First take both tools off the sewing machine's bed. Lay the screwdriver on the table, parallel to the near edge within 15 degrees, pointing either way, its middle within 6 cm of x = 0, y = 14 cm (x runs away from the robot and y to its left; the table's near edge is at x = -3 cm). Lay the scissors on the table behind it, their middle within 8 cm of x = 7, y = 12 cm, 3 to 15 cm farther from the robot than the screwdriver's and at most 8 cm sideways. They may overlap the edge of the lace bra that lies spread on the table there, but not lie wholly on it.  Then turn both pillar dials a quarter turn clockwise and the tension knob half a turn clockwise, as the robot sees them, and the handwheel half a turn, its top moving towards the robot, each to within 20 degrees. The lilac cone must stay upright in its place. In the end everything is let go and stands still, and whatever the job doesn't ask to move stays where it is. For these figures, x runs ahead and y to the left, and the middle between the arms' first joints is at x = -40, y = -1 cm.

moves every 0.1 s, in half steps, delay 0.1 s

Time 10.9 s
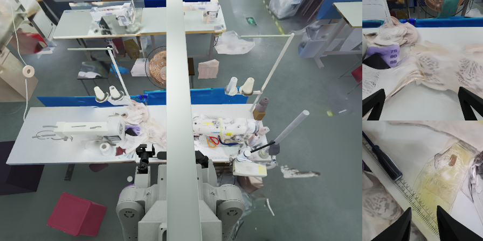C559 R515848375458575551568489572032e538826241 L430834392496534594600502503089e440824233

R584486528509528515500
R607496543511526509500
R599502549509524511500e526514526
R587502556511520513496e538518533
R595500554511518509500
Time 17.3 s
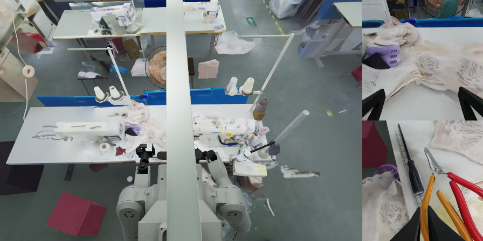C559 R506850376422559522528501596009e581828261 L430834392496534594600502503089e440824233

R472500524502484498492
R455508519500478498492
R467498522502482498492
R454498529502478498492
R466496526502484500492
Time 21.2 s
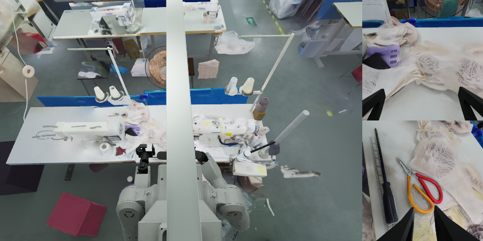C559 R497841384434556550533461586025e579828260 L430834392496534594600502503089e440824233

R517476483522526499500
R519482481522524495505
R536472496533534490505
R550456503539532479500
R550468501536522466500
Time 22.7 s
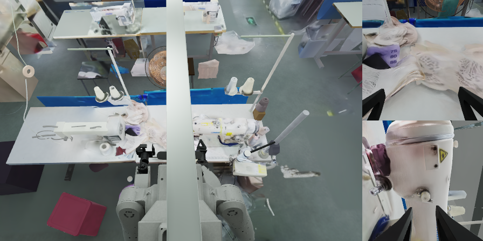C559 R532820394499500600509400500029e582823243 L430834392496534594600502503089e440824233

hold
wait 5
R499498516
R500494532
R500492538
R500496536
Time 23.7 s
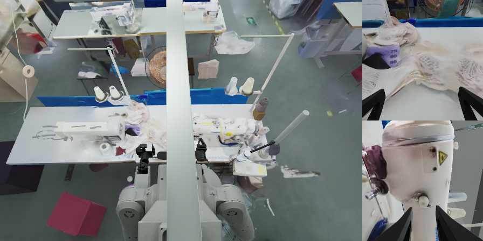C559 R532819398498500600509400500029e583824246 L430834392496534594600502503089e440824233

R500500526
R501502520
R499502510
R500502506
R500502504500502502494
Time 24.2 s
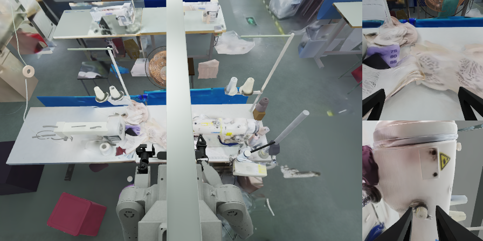C559 R532818403498500600508400500029e582825251 L430834392496534594600502503089e440824233

R500502502500502502494
R500502502500502500488
R500502500500500500488
R500502500500500500489
R500498500502502500492
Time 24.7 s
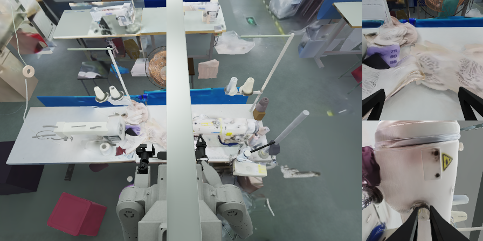C559 R532819403498500600509400500015e581826251 L430834392496534594600502503089e440824233

R500500500500502500495
R500500500500500500495
R500500500499500540504
R500500500499500546500
R500500500498502562500
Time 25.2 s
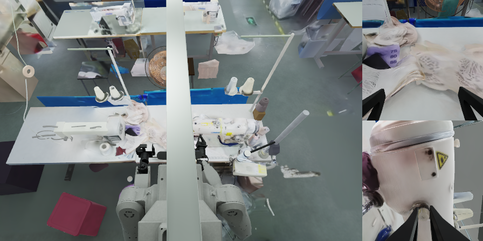C559 R532819403498500600523403500015e578826250 L430834392496534594600502503089e440824233

R500500500499500548500
R500502500498500560500
R500500500499500548500
R500502500498502560500
R500500500499502548500
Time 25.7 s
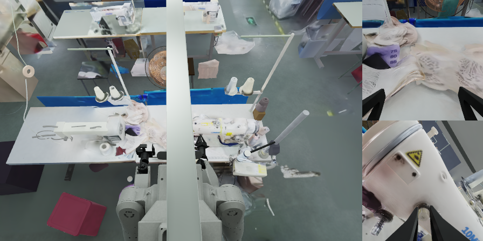C559 R532819403498499600566425501015e562827244 L430834392496534594600502503089e440824233

R500500500500502568500
R498500500498500594500
R500500500499500610500
R498500500498502616500
R498500500498502618500e442492496
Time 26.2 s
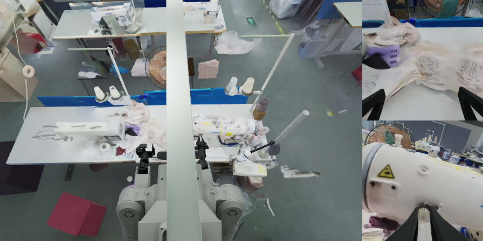C559 R532818403498499600599486501015e543826241 L430834392496534594600502503089e440824233

R498502500498500624500e460494499
R498500502499498584500e502500502 Le500500500
R496500502500498594500e484498501
R496502502500498560500e504500500 Le500500500
R496502500499498570500
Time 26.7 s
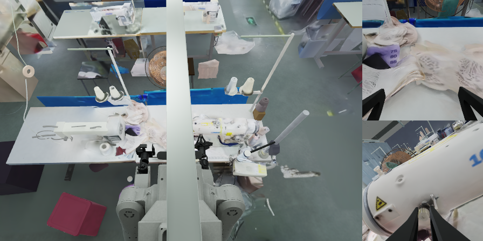C559 R533818403500500600581558500015e535825240 L430834392496534594600502503089e440824233

R500502500499498548500e504502500 Le500500500
R496502500498500564500e490498501
R496500502499498544500e518504501 Le500500500
R494500502501496518500e534506502 Le500500500
R496500502501498546500
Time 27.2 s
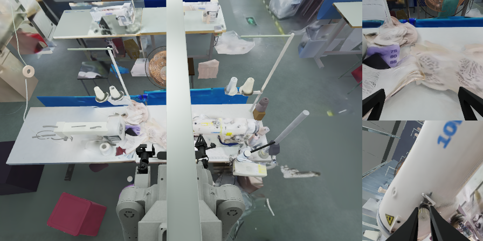C559 R533819403501501600547588499014e533825240 L430834392496534594600502503089e440824233

R496500502501498542500e516502501 Le500500500
R494500500500500564500e494500500
R494500502501498544500e518504501 Le500500500
R494500502500496564500
R496500502501498546500
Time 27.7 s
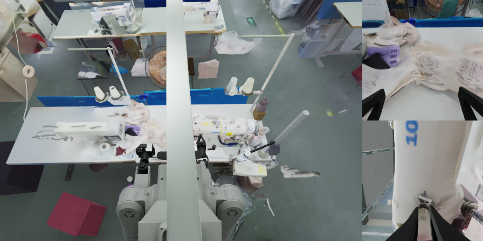C559 R533819403500501600505600499014e535825240 L430834392496534594600502503089e440824233

R494500500501498518500e496500500
R496500500e512502501
R494498502
R496498502
R496498502
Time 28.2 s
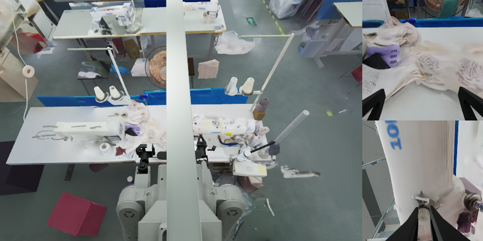C559 R533819403500501600491600499015e534825240 L430834392496534594600502503089e440824233

R496498502
R496500500
R496500500
R496498502
R496500502500498500516
R496500500500498500516
R500500500500500500511
R508500499
R504500498
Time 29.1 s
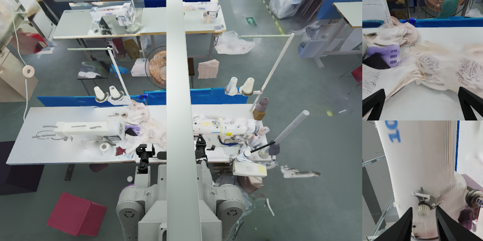C559 R531819404498500600490600500029e535825239 L430834392496534594600502503089e440824233

hold
R504502468
R506502440
R514510437497502478500e574482441
R517518453495504456500e601490458
R526516472495504429500e612498479
R533510478497504418500e595496488
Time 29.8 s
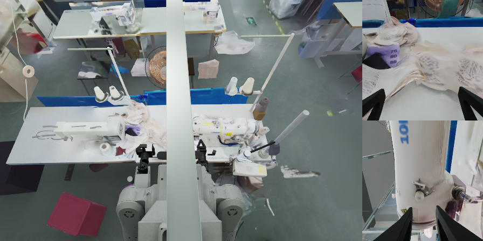C559 R535820393502502600517599498029e546822231 L430834392496534594600502503089e440824233

R529510484497502420500
R525516486495504424500
R525516488495504424500
R527516488495504424500
R531518488495504424500
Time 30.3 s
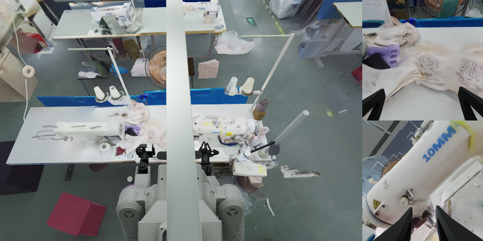C559 R542822391508501600573568493029e563822230 L430834392496534594600502503089e440824233

R529520490493502425500e542492497
R529522492493504425500e540492501
R530522494495504426500
R536524496489504425500
R540528499483508425500
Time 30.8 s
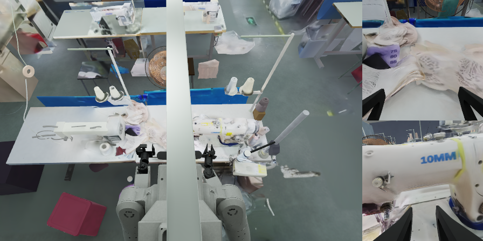C559 R550826389513500599599505487029e575820231 L430834392496534594600502503089e440824233

R542526501481508425500
R542528503479508426500
R550524509481510427500e544496525
R549524513483510427500e544496531
R549526513481510427530
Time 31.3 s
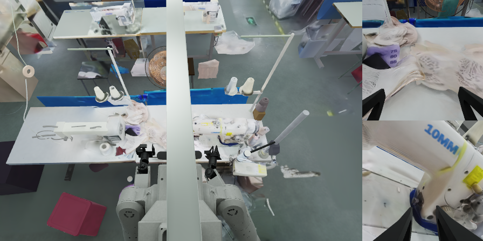C559 R562835389525506597573434485029e589817236 L430834392496534594600502503089e440824233

R549528513481508425530
R553524513481508425517
R553524513481510427500
R551522515481510427500e547488545
R551522517481508425500e545488545
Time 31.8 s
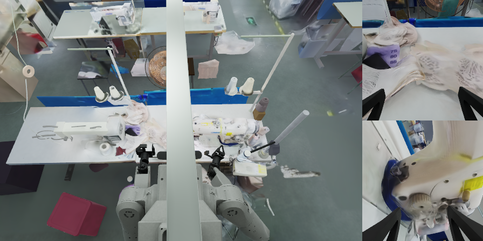C559 R573842391536504593521402496058e601815245 L430834392496534594600502503089e440824233

R551522513483510425500
R549524513483508427500
R538514508489508451500
R514518499492506475500e472514492
R500512494
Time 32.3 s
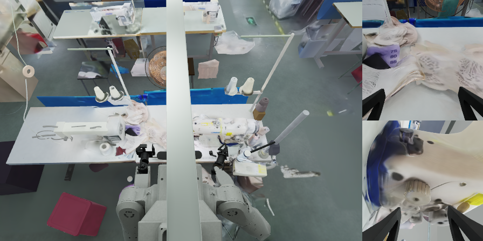C559 R584845395541495591468406509058e603815250 L430834392496534594600502503089e440824233

R496502496
R496500498
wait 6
R511500513
R524500528500502500500
R528498536e459524507
R523494542e445530506
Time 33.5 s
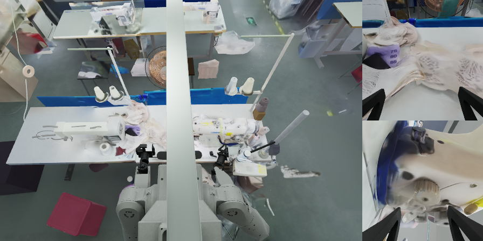C559 R586847396541496591467406511058e601817250 L430834392496534594600502503089e440824233

R508498529
R497506518
R503504512e454518497
R505500510e441522490
R504502504502504502494
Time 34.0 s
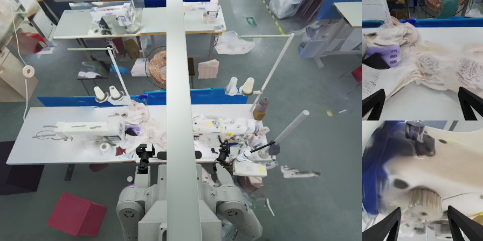C559 R591844403543494590466406509058e592821250 L430834392496534594600502503089e440824233

R486512499500500504494
R496506500498500500488
R504500502500500498488
R504498502500500500488
R504500502500500500488
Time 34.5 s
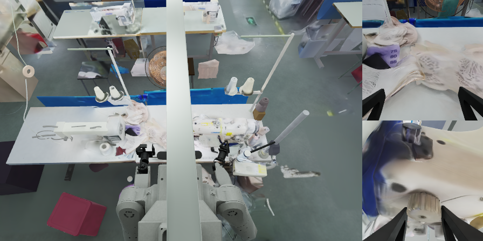C559 R588846402543495590469406509041e586823250 L430834392496534594600502503089e440824233

R502500500500500500494
R504500500500500500494
R504500500503500518494
R502500500506500536504
R504502500505504544500e429518483
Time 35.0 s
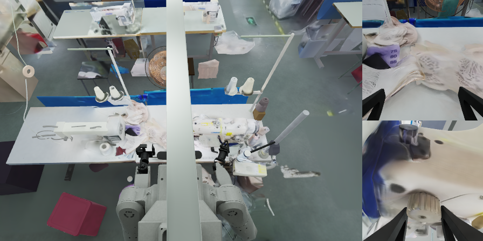C559 R588846403540498591479402507041e583824249 L430834392496534594600502503089e440824233

R504504496505508546500e421518485
R504506496507508551500
R502506496505508548500
R502504498505506544500
R502504498505506546500
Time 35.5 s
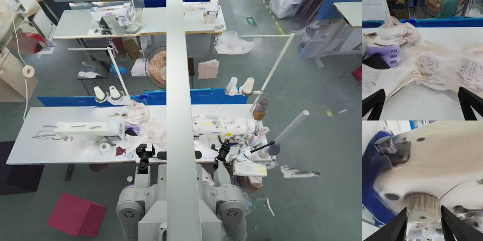C559 R588846403542510590516401503041e571827246 L430834392496534594600502503089e440824233

R506506496505508546500
R504506496503510546500
R504506496503510546500
R504506496503512546500
R504508496503512546500
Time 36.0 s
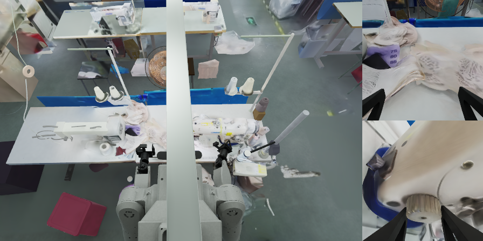C559 R588846403538524589554416500041e560828246 L430834392496534594600502503089e440824233

R504508496501512546500
R504506496501512546500
R504508496499512546500e473504512
R504508496499512546500e481504513
R502508496497512546500
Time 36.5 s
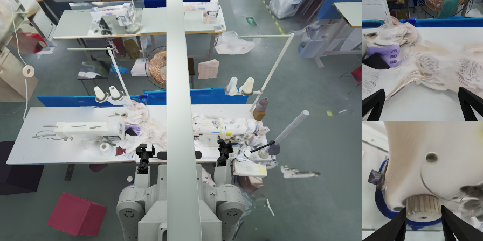C559 R588846403531538587583445494042e551829248 L430834392496534594600502503089e440824233

R504508496497512546500
R504508498495514546500e479504521
R504508498496510526500e497502510
R504508498498504506500
R502508498
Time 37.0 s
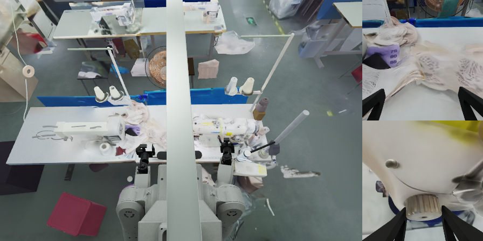C559 R588846403521548585596475490043e547830252 L430834392496534594600502503089e440824233

R500508498
R500508498
R502508498
R502508498
R500508498
R500508498498504500518
R500508498498504500518
R498508498498502500512
hold
